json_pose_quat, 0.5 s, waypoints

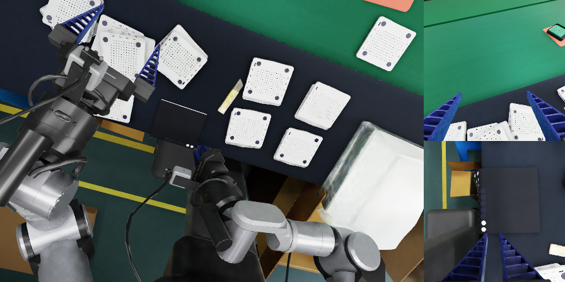R 148 115 40, 1 44 -90, 100 -1 1, 21. L 432 313 229, 76 -24 -60, -29 -96 0, 103. Camera 543 210 751, -45 -16 -88, 33 -95 1
{"right": {"position": [0.148, 0.115, 0.040], "rotation": [0.155, -0.692, -0.685, -0.164], "gripper": 0.021}, "left": {"position": [0.432, 0.313, 0.229], "rotation": [0.067, 0.885, -0.132, 0.442], "gripper": 0.103}}

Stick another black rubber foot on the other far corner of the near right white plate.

{"right": {"position": [0.127, 0.142, 0.025], "rotation": [0.154, -0.693, -0.685, -0.163], "gripper": 0.022}}
